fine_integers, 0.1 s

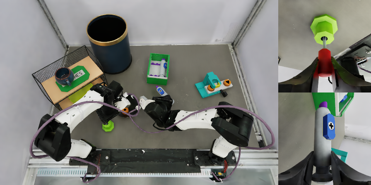R 285 -81 98, 90 0 -44, 43 -21 88, 32. L 165 232 95, -1 3 -100, -81 -58 -1, 22. Camera -157 31 965, 48 3 -87, 1 -100 -3
28490,-8138,9822,17229,13909,10811,3198,16549,23245,9468,-27773,14227,379,2185

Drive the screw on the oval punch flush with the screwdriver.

28484,-8132,9820,17229,13925,10800,0,16553,23242,8102,-27828,14245,480,0
